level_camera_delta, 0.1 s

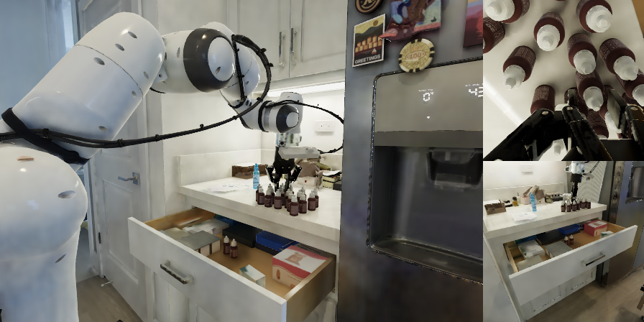R 149 216 927, -6 99 16, -96 -1 -28, 36. Camera 278, 0 12 99, 100 0 0

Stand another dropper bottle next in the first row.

R498499497501501499499
